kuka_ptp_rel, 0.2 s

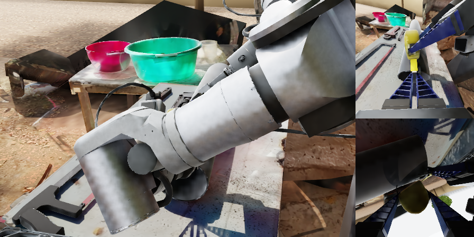R joints -105 -9 99 -98 147 -70 50, 395 182 150, 63 32 -71, -9 93 34, 79. L joints -47 63 -66 -45 -17 -81 23, 378 246 108, 7 -92 -39, -97 -15 17, 11. Camera 154 819 472, 33 -85 -41, -93 -36 0

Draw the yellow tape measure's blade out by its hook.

R: PTP_REL {A1 0.42, A2 0.41, A3 0.34, A4 0.46, A5 0.42, A6 0.10, A7 0.18}
R: GRIP(38.9)
L: PTP_REL {A1 -0.07, A2 -0.89, A3 -0.09, A4 1.46, A5 -0.14, A6 -0.54, A7 0.42}
L: GRIP(0.0)
